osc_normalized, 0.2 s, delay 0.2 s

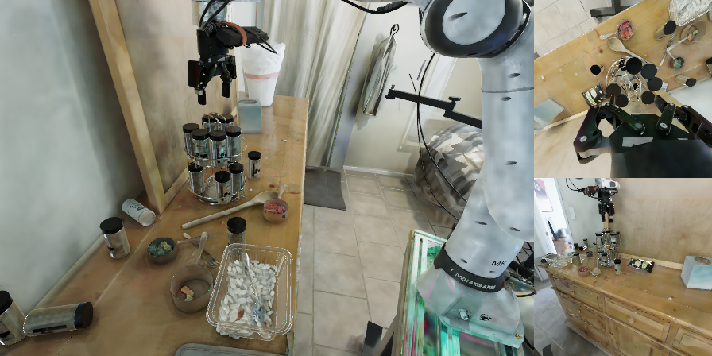R 678 43 295, -1 0 -100, 7 100 0, 87. Camera 233 606 515, 37 -76 -54, -88 -48 6

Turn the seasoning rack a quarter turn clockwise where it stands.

[-0.001, 0.019, -0.064, -0.002, 0.003, 0.015, -0.67]
